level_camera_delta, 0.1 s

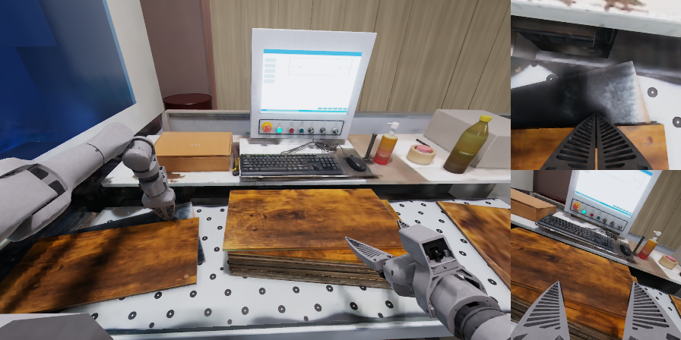R 292 395 348, 2 38 93, 94 -33 11, 119. L -340 592 597, -3 98 21, 98 0 17, 0. Base. Camera 615, 0 52 85, 100 0 0

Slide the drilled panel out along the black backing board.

R500500500500500500499 L500500500500500500500 B492495500
